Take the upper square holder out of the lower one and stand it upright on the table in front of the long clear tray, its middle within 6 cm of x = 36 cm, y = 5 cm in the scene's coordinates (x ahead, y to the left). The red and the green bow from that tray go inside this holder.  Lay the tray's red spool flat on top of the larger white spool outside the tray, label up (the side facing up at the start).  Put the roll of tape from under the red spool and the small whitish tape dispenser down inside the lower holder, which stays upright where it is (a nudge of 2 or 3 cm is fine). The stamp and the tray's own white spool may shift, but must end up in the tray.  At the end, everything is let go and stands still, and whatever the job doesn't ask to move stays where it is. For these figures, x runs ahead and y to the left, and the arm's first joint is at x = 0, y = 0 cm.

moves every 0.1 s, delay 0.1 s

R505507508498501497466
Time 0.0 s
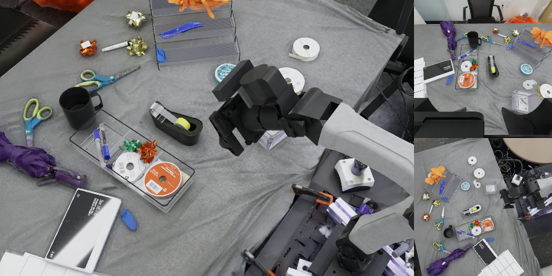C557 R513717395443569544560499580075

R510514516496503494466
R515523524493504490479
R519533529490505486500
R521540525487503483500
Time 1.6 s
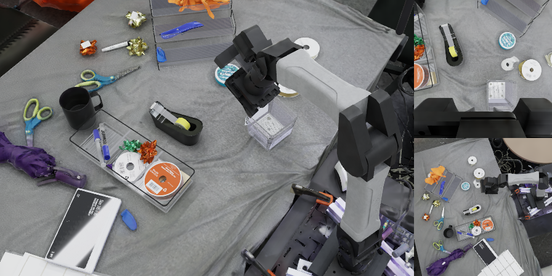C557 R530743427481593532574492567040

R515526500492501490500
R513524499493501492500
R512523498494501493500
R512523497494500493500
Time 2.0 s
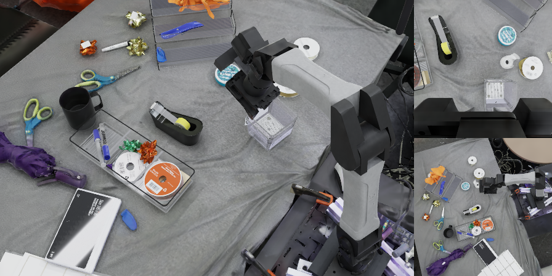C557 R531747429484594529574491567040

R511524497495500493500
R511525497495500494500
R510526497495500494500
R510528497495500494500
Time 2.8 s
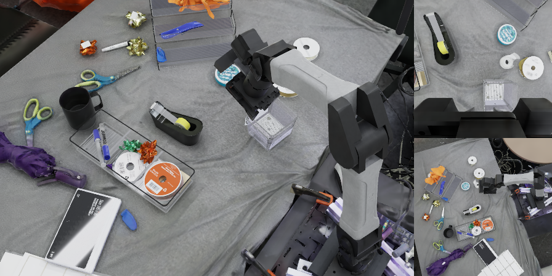C557 R532749430486594529574491567040

R510523494494500494500
R510523494494500494500
R510520494495500495500
R507512496497500496500
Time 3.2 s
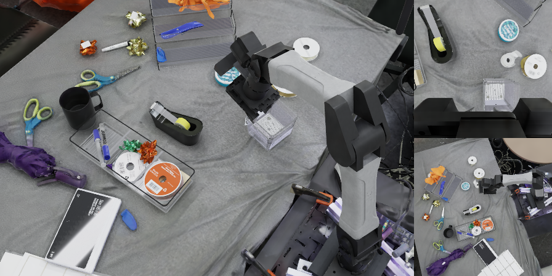C557 R533753429488596526574490567040

R503503499
hold
hold
hold
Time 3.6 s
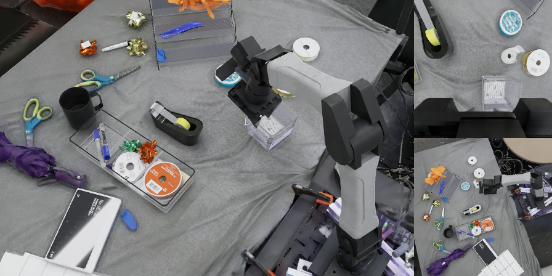C557 R535756428491597525573490567040

hold
R499498500
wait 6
R498506503500501501500
R497512505
R496516506
R497519506500502501500
R498518504
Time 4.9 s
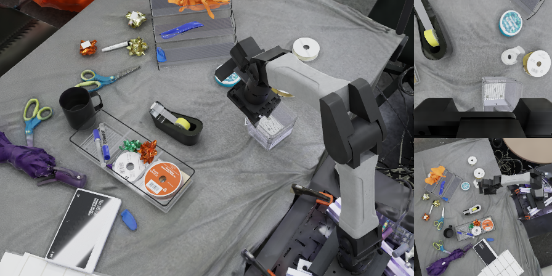C557 R534757429491596525573489567040

R499517502
R500518500
R500517500
R501517499
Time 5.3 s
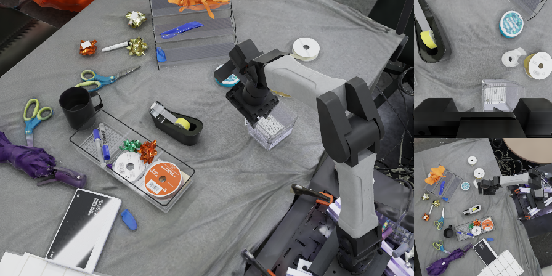C557 R534760431490596526573489567040

R501517499
R501515498
R501513498
R501511499
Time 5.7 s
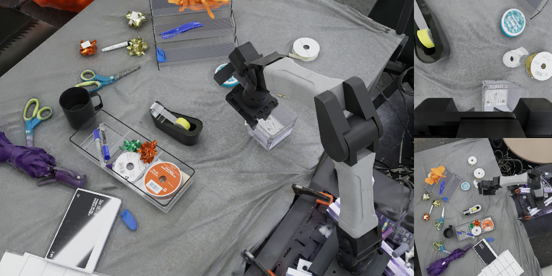C557 R533762431490596526573489567040

R501510499
R501510498
R502509497
R501505498
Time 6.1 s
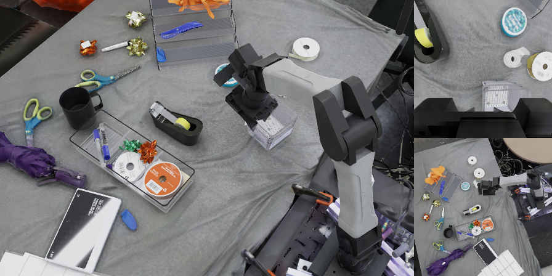C557 R533764431491596526573489567040

hold
hold
hold
hold
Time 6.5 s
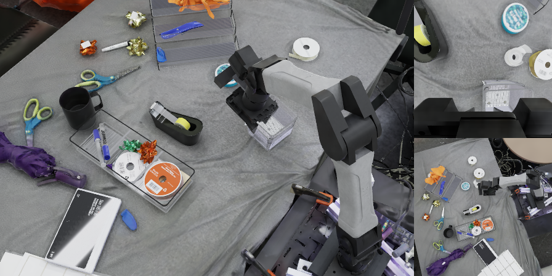C557 R534765430491596525574490566040

hold
hold
R500499500500500500460
R500499500500500500460
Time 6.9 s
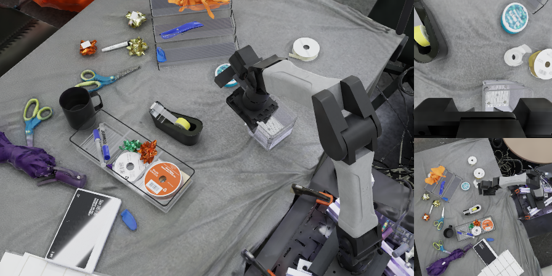C557 R534765430491596525575490566040

R500499500500500500475
hold
hold
hold
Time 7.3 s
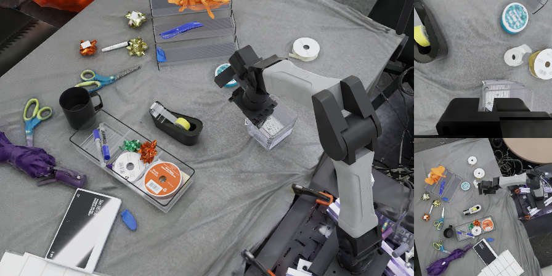C557 R534765430491596525575490566001

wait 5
R500491500
R500482500
R500473500
R500466500
R500459499
R501453497
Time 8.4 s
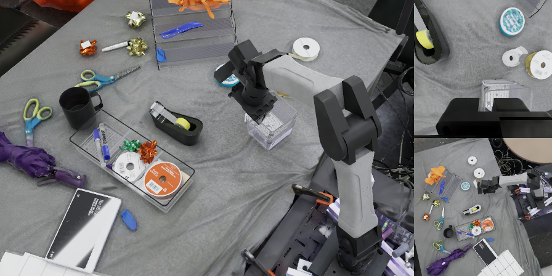C557 R533760431491597525575490566001

R502453496
R503456495
R503462493
R504467493
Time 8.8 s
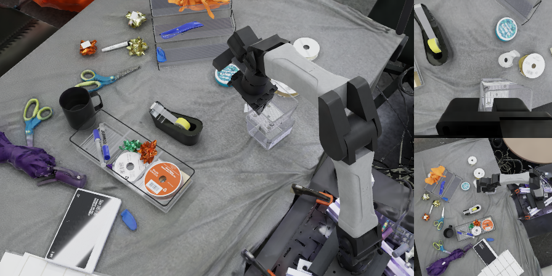C557 R533751432491597525575490566001

R504474493
R503479494
R502480496
R501480497503500501499
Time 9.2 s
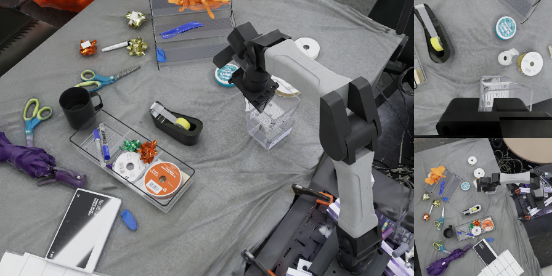C557 R533749431492597523575490566001

R500480498503500502499
R500481499503500502499
R500481500504499502499
R500485500503499502499
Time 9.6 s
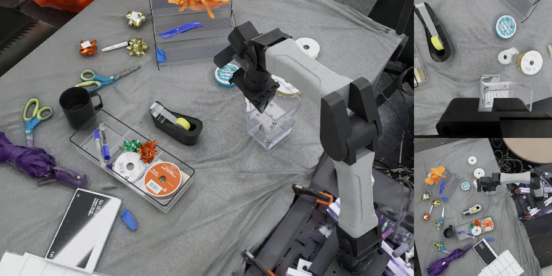C557 R534748430493597522575490566001

R500491500
hold
R500504499
R500505499
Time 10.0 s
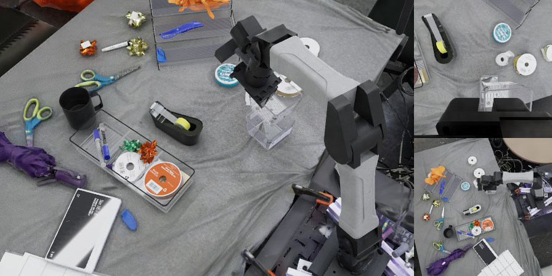C557 R534743431491596526575490566001

R500505499
R500505500
R500505500
R500504500
R501504500
R501504500
R501504500
R501504500
R501504500
R501504500
R500504500
R500504500
R500504499
R500503499
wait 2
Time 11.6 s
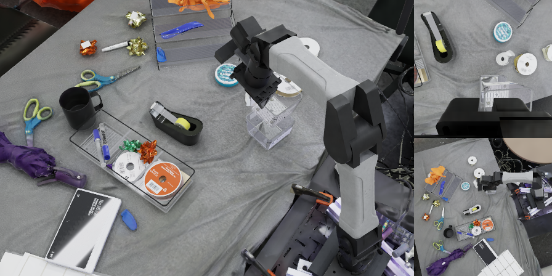C557 R534743431491596525574490566001

R493502490500499500499
R487502481500498499499
R479502470501496500499
R470496465503495501499
R468489465505496503499
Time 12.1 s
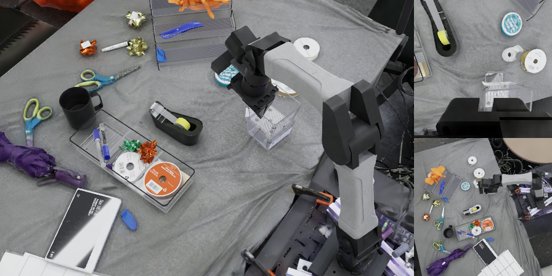C557 R532748424494598519571491570001

R468482469508498504499
R470481472509499505499
R471483471509500505499
R478486481508501504499
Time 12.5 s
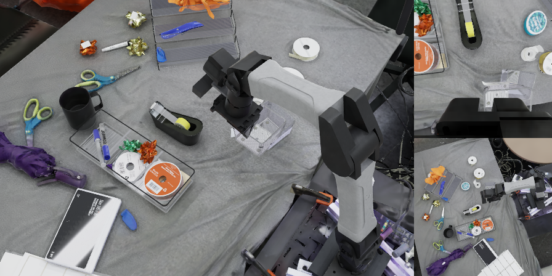C557 R523749411493598517565492575001

R478488481508501504499
R477490479508501504499
R474492473508500504499
R478490479507500505499
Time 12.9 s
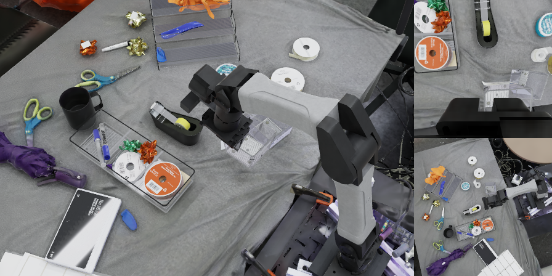C557 R518749404493598518563491577001

R477491479508501506499
R476494480508502506499
R473497475508501506499
R477494481507501506499
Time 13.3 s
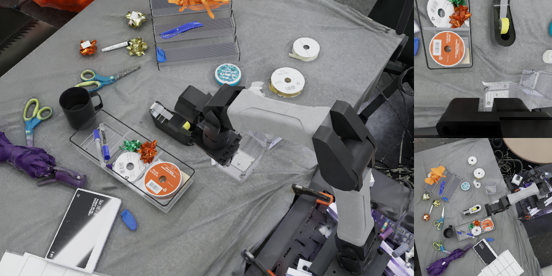C557 R511752393493598518559489580001

R476498480506501506499
R476503481506502506499
R476507480506502505499
R474514475505501505499
